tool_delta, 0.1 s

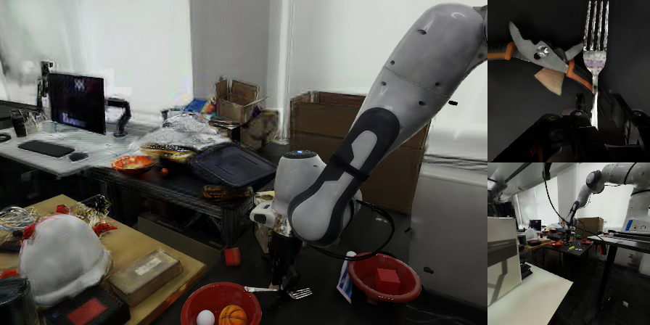R 94 549 589, -7 100 -1, 28 1 -96, 31. Camera 596, 0 36 93, 100 -1 0

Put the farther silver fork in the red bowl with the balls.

R495500510498497502501
